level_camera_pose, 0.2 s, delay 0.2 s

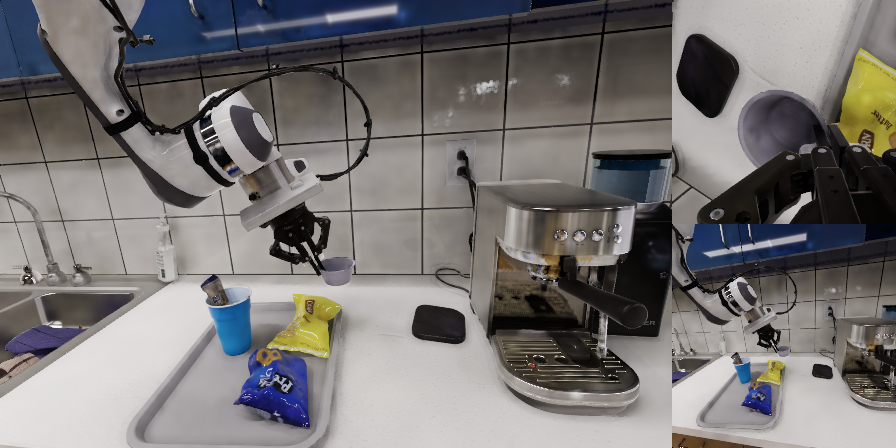R -50 240 592, 40 92 7, -90 40 -18, 6. Camera 414, -2 25 97, 100 7 0
R487560398540592507410540482006

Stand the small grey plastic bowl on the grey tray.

R453563379537593505409538485000
